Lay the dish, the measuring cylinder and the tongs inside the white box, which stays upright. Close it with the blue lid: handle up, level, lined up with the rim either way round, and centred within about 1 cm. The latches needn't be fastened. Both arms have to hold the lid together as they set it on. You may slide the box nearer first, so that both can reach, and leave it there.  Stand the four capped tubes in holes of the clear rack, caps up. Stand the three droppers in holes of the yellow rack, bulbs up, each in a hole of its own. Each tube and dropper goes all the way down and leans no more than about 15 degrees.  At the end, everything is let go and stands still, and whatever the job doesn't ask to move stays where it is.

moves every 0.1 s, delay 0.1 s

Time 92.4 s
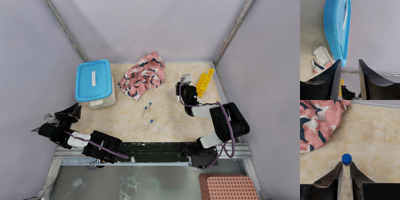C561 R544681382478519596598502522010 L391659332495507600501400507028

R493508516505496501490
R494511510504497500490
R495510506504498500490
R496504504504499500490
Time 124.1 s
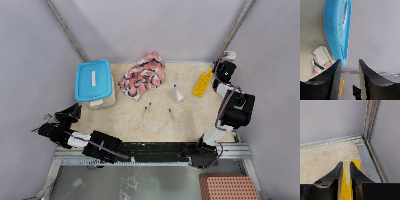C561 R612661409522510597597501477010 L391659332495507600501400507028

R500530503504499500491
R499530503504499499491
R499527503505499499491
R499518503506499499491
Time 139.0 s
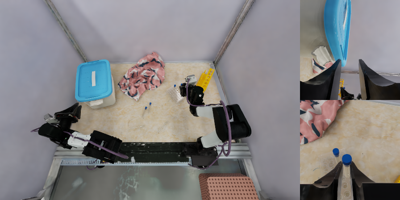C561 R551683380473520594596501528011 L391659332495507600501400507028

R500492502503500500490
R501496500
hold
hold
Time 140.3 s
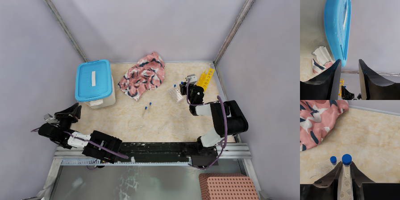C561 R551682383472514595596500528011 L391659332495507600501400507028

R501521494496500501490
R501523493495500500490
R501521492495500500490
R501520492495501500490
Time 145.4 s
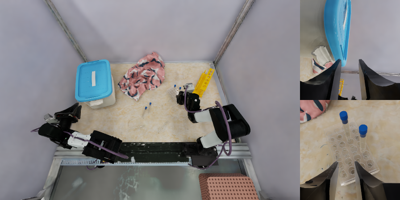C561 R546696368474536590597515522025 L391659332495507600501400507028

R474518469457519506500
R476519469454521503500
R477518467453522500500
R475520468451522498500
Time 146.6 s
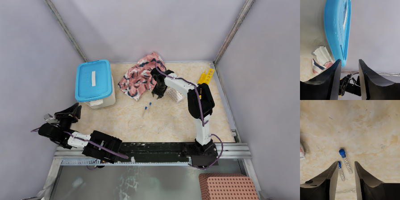C561 R505697365489598519587519454025 L391659332495507600501400507028

R479505468468511500500
R489503467474508498500
R495501469478506497500
R501501471483503496500
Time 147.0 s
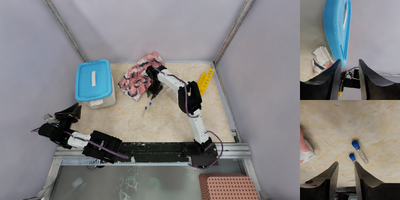C561 R497699364486599499580511441025 L391659332495507600501400507028

R503500475487501496500
R504501477489500496500
R504502480491500496500
R504502481492499496500
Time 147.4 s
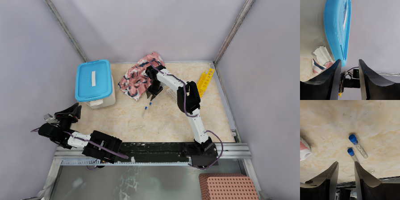C561 R496698361486599494579507439025 L391659332495507600501400507028

R503502482492499497500
R503502484493499497500
R503502488494499497500
R503500493496500498500
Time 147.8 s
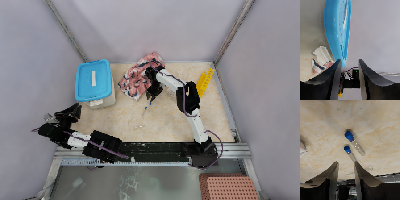C561 R496699358488599489579503439025 L391659332495507600501400507028

R503499497
R502499499
hold
hold
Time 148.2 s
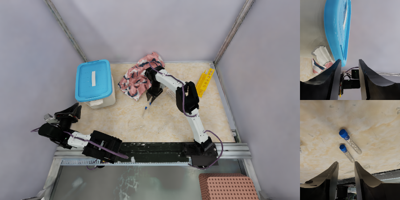C561 R497699357489598486579500439025 L391659332495507600501400507028

hold
hold
R498502505506497502514
R496505508510494504514
R500512502512489503510
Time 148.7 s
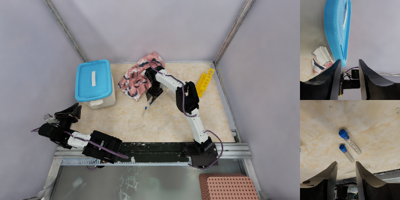C561 R497700357489598486580500439033 L391659332495507600501400507028

R501512498514485503500
R498510501515487504500
R494511507514490504500
R492510512513494504500
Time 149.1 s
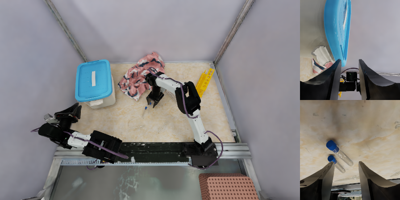C561 R499708352490599487585501447038 L391659332495507600501400507028

R493509513510496503500
R495507511509496502500
R496505509507497501500
R498505507506497501500
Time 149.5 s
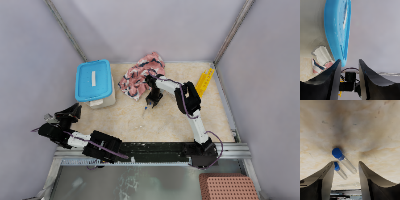C561 R497711354487599492586507449038 L391659332495507600501400507028

R499504505505497500500
R500504504505497500500
R500503503504497499500
R500502503504497499500
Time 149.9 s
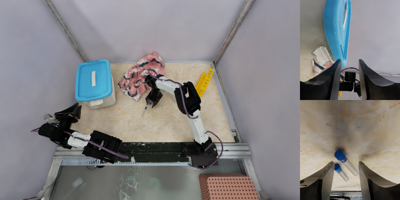C561 R496712355487599493586508449038 L391659332495507600501400507028

R500501503504497499500
R500501503504498499500
R500501503503498500500
R500500502
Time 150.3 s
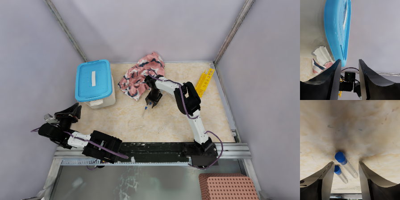C561 R496712355488599495587508451038 L391659332495507600501400507028

R500498502
R500498502
R500498502
R500498502
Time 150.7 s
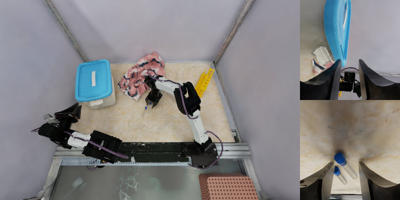C561 R496713355488599496587509452038 L391659332495507600501400507028

R500498502
R500498502
R500498502501501500492
R500498502501501500492
R500498501500501500484
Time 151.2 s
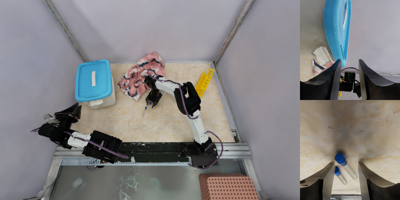C561 R496713355488599497587509452034 L391659332495507600501400507028

R500498500499501500484
R500498499499501500484
R500498499499501500487
R500498499499501500490
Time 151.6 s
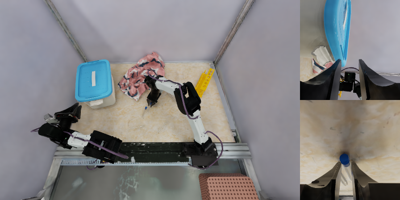C561 R496713356488599497587510452013 L391659332495507600501400507028

R500498499499501500491
R500498499499501500492
R500498499499500500495
R500498499
R500498499
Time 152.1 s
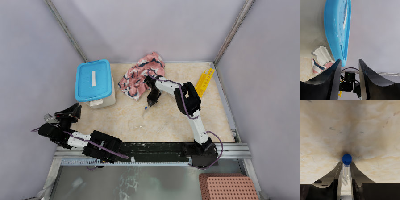C561 R497713355488599497587509452011 L391659332495507600501400507028

R500498500
R499494501
R498490502
R501481505503500499490
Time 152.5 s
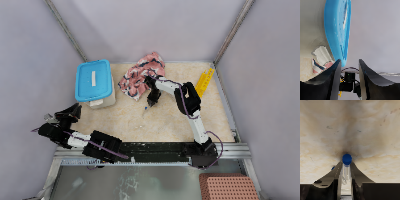C561 R497712355488599496587508452011 L391659332495507600501400507028

R504474508505500497490
R514468519519500494490
R522464529532499491490
R532462532544497487490
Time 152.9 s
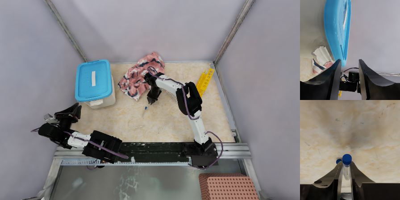C561 R498705358490599504587510452011 L391659332495507600501400507028

R536462534551496485490
R535463536555494483490
R535462540557494482490
R534460540557495481490
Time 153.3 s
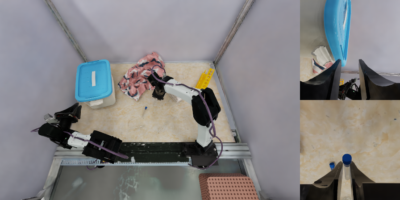C561 R510693361501590544591518462011 L391659332495507600501400507028

R534456539556496482490
R533454534553498482490
R532452530550500484490
R532452526546504485490
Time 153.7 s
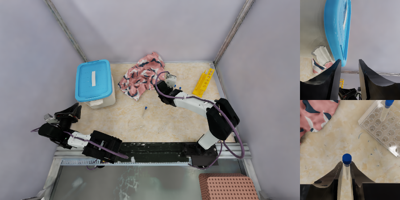C561 R522685367509560579596516477011 L391659332495507600501400507028

R533453522543506486490
R534459517537508487490
R535464512532509488490
R535475511524509489490
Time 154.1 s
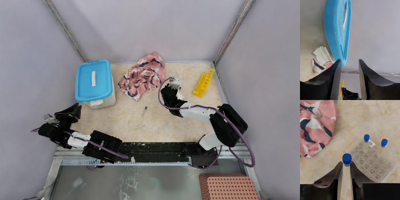C561 R531677370515529595598508482011 L391659332495507600501400507028

R535485511518508489490
R529495518512507492490
R521506523507504494490
R512515521504502496490
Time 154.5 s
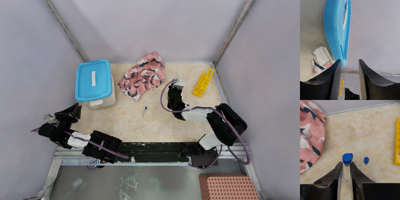C561 R540673374523512597597503476011 L391659332495507600501400507028

R505518518504500498490
R499513513504498500490
R497510510504498500490
R498504507504498501490
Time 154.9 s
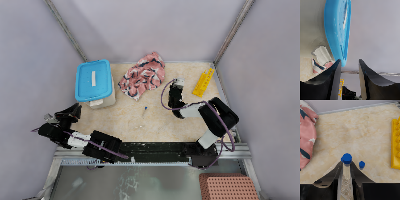C561 R543678378526511596597499474011 L391659332495507600501400507028

R498503505504499501490
R499503504503499500490
R499504503
R500505503
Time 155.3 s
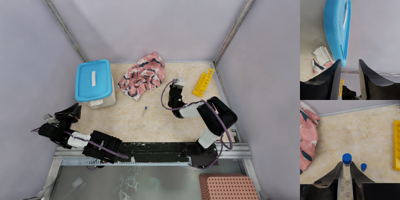C561 R543678379526509596597501474011 L391659332495507600501400507028

R500505503
R500505502
R500502501
hold
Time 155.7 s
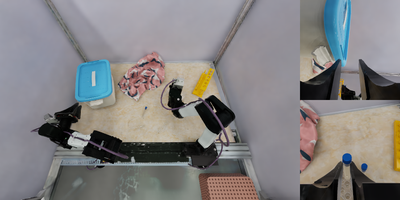C561 R542679380525509596597500475011 L391659332495507600501400507028

hold
R501502499
R501503499
R500503499
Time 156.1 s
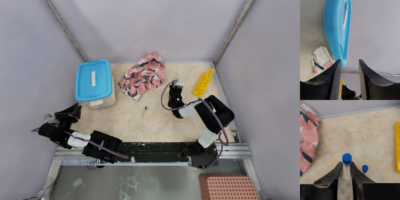C561 R542679380525507597597501475011 L391659332495507600501400507028

R500502499
R500502499
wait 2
R500505499
R499509499
R499515498
R499517499
R499513499
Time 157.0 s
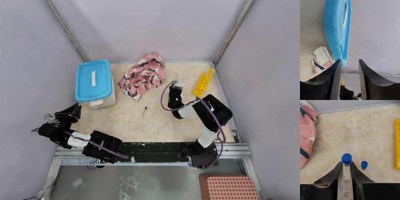C561 R543683379525509596597499475011 L391659332495507600501400507028

R499506501502500502490
R498499501503500503490
R498496502503500503490
R498496501503500503490
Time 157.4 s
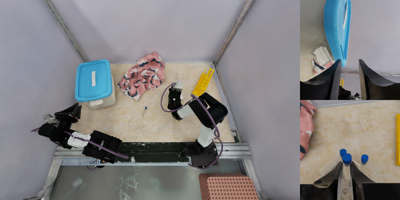C561 R543687379525510596597498475011 L391659332495507600501400507028

R498497501502500502490
R498497501
R498497501
R498497501
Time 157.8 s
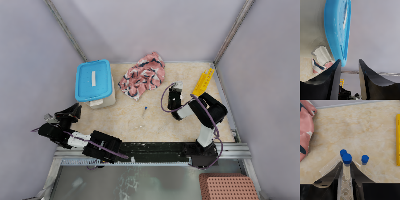C561 R543687379525510596597498475011 L391659332495507600501400507028

R498497501
R499498501
hold
hold
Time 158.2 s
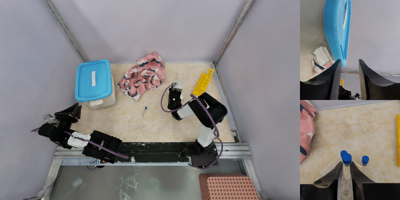C561 R543687379525509596597499475011 L391659332495507600501400507028

hold
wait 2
R499500501
R499503501
R499505501
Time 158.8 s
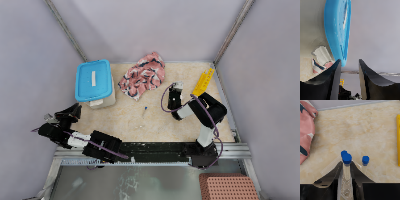C561 R543687379525509596597500475011 L391659332495507600501400507028

R499506501
R499506501
R499510501
R500514501
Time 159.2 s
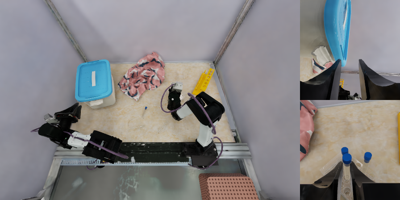C561 R542689379525509596597500475011 L391659332495507600501400507028

R500516500
R501519499
R500509500
R500502500
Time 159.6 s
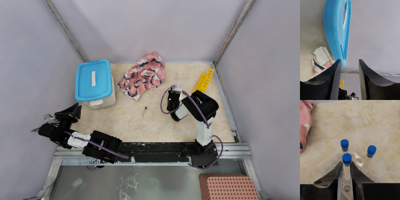C561 R542695379525510596597499475011 L391659332495507600501400507028

hold
hold
hold
hold
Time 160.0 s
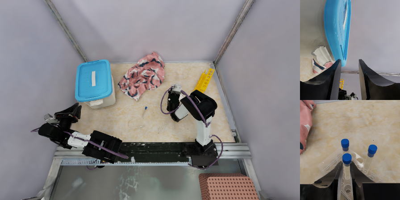C561 R542695380525509596597500475011 L391659332495507600501400507028

hold
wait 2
R501501499500500500515
R501501500500500500515
R501501500499500500513
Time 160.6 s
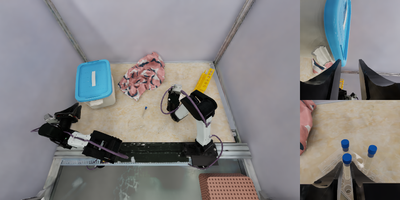C561 R542695380525508596597501475017 L391659332495507600501400507028

hold
hold
hold
hold
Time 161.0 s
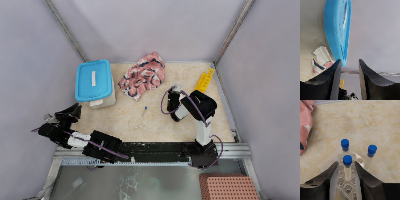C561 R542695380525508596597501475024 L391659332495507600501400507028

R498500495
R496498490
R496509476493500497500
R495519463486500494500
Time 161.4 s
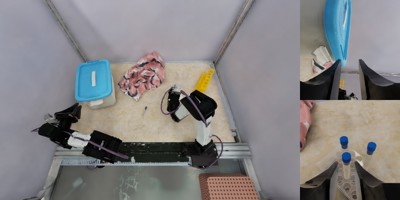C561 R542696378525510596597499475024 L391659332495507600501400507028

R488514464483499498500
R484506471482500502500
R483500478481501506500
R482499479479502507500
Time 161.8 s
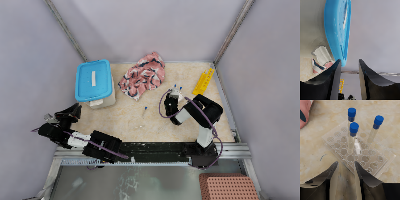C561 R537700369520525595598496480024 L391659332495507600501400507028

R479502478475502508500
R477507475471501508500
R474511470466501509500
R472512466462501510500
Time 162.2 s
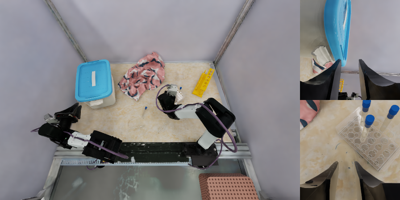C561 R530698365518545588598502479024 L391659332495507600501400507028

R468510462457502511500
R464508459454503511500
R460510457449505511500
R460513454446506510500
